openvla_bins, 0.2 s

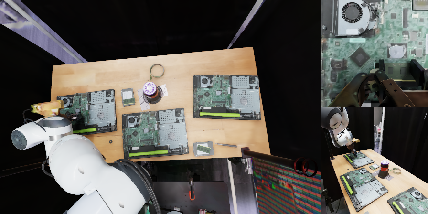R -468 43 865, 3 -20 98, 99 -14 -6, 45. Camera 861, -8 -17 -98

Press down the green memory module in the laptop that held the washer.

129 132 134 128 128 128 131
